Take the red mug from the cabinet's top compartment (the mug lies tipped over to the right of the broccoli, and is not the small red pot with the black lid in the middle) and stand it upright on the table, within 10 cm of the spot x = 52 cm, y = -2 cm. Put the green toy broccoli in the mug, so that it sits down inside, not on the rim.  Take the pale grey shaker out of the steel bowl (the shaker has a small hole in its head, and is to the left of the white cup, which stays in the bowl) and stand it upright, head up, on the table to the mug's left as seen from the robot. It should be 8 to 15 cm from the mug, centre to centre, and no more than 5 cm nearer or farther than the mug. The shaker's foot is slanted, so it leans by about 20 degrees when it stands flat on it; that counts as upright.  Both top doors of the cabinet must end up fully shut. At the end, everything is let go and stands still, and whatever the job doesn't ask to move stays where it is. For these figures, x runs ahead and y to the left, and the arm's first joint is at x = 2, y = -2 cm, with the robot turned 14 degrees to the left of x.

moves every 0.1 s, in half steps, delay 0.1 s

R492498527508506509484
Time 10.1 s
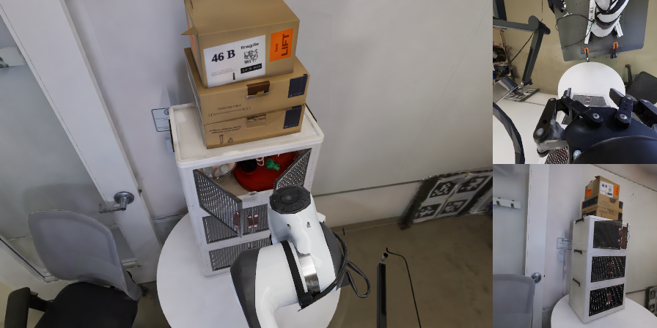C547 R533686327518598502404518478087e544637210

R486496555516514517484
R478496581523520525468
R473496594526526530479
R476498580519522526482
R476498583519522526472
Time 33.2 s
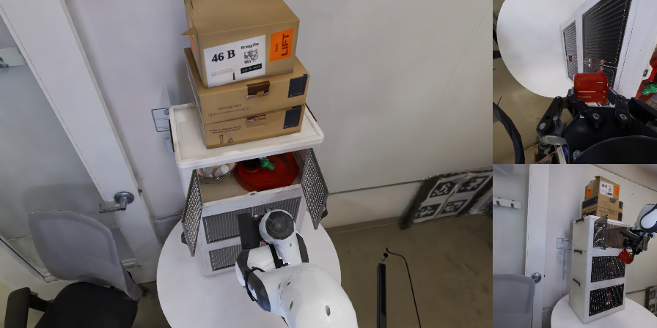C547 R521735390500589545484455588072e532624261

R473508468487470512490
R467512468490466518490
R463522466491462522490
R461528468494462525490
R464538473496460525490
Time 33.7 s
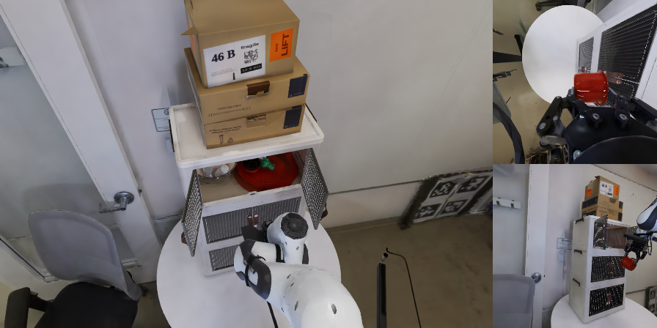C547 R518744380485593532473465590072e534624262

R464548479499460525490
R466558488501458524490
R468564495501458521490
R473544509504468516490
R471544522508468514490
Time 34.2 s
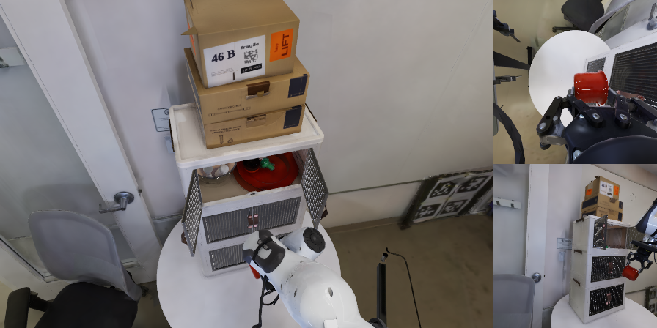C547 R515758370466591521459465584072e534625268

R468548530509466516490
R469542534509468516490
R473554539509468516490
R473562544511468517490
R475568546512468519490
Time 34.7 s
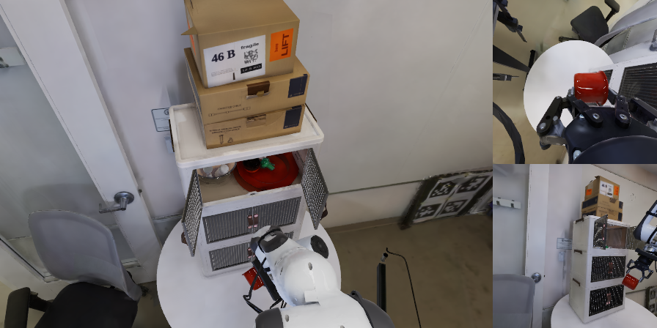C547 R512771367455588513448462577072e529628281

R476576547515470522490
R474580549516470523490
R472584549518472525490
R476562550515478519490
R474564554518480522490
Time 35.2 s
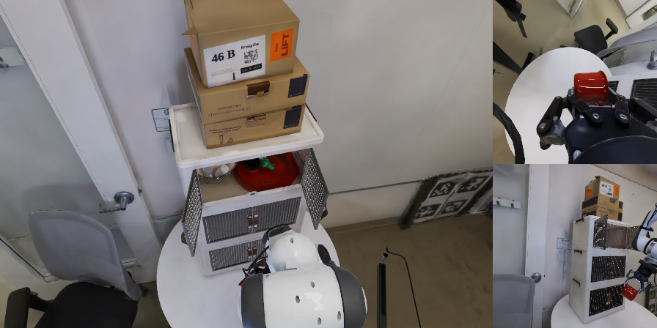C547 R509787365442581507442453567072e525637298

R471564557522480523490
R468572560525478529490
R477554557521484522490
R478562559525484523490
R475566564529484525490
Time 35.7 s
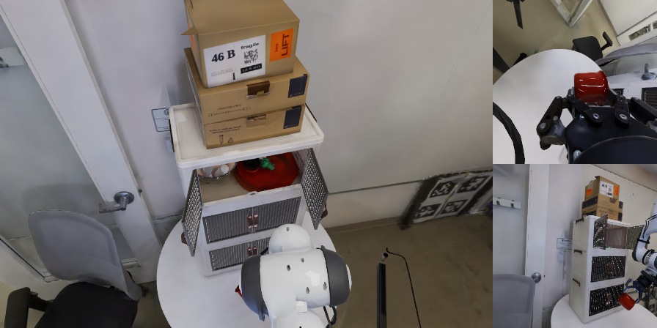C547 R506801365432573504442443559072e525650313

R471568566532484528490
R474580566534486531490
R477586566537486531490
R481582565536488529490
R481586565539490529490
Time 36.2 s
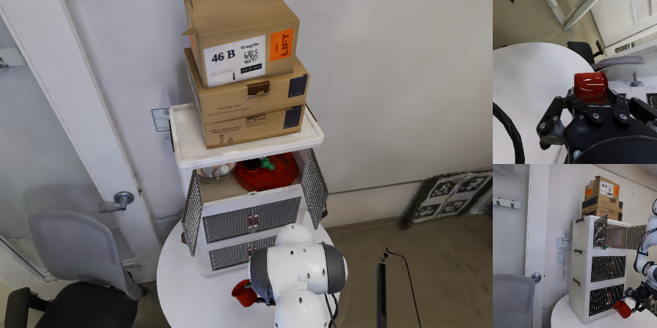C547 R503816367421560506448428546072e530666325

R481586565543492531490e540640551
R483574563540494528490e534628539
R485574560542496527490
R487568556540496525490
R487560556540496522490
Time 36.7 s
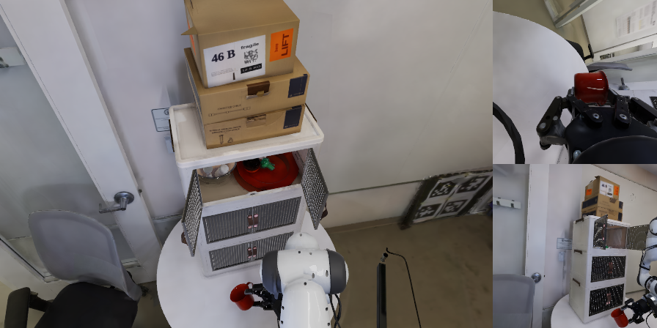C547 R501831368411545511460414532072e537688333

R491546555533498518490
R493536554532500517490
R494526552529500514490
R493518551529500511490
R494514549527500511490
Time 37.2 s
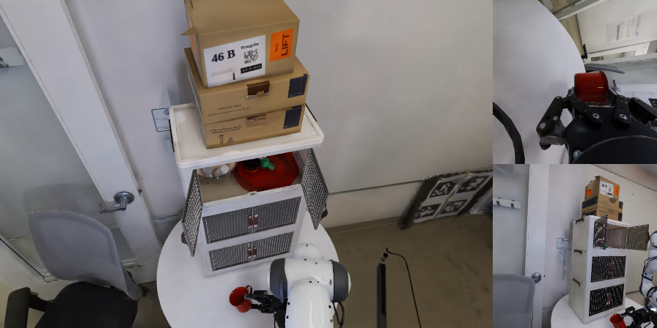C547 R500841369407534514469407521072e543703335

R494510547525500509490
R496510545525502509490
R497510544524502508490
R497508544524502508490
R497502544520502506490
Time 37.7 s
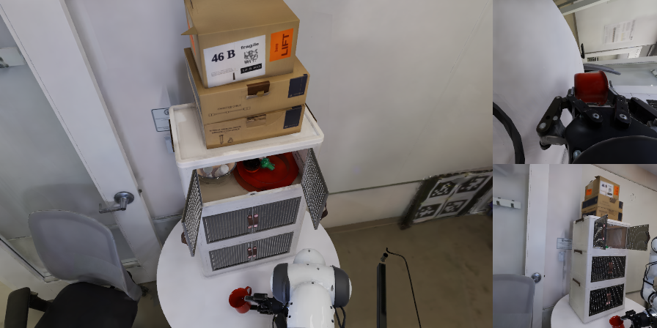C547 R499845369406529516474405515072e545710334

R499496545518502505490
R499490545517500503490
R499488545516500502490
R499486542516500502490
R497486541516500502490
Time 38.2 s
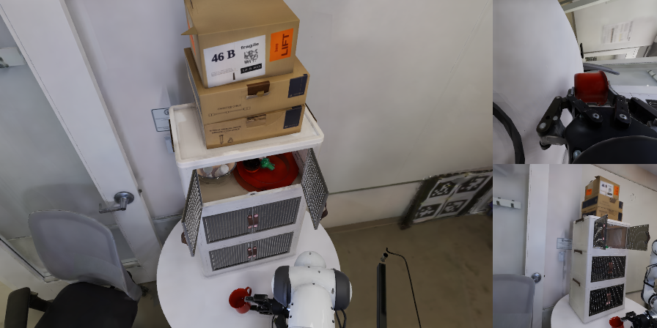C547 R499847370405527517475404513072e546714334

R499490534513502502490
R499494523508502500490
R498500510
hold
hold
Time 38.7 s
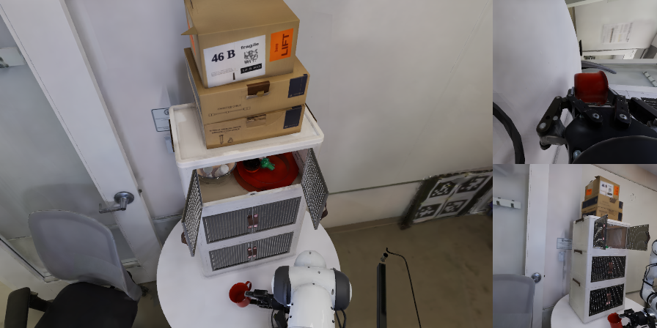C547 R499845375405525519476403507072e546714334

hold
hold
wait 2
R507512496503498494490
R513524493506496492490
R514526492506496492490
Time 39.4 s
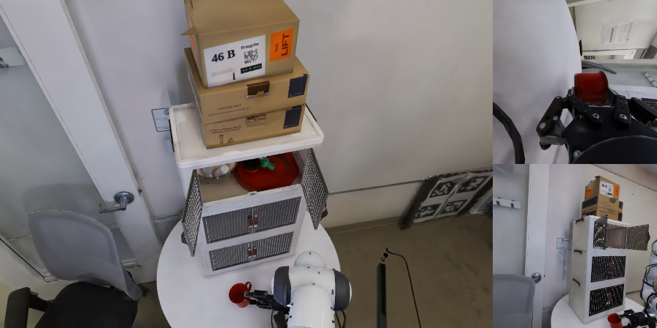C547 R499846374405525520476403506072e546715334

R517534492505496490490
R517536492503496489490
R516536493503496489490
R513532493502498490490
R511530495502498490490
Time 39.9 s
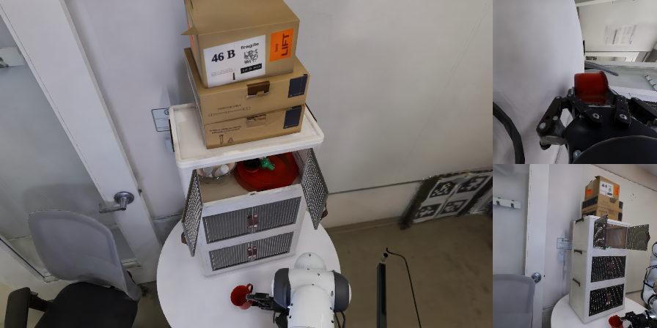C547 R501849373406527519473404503072e546717333

R510530496502498493490
R510532496502498493490
R509530497502498493490
R509526497502498493490
R507520499500498494490
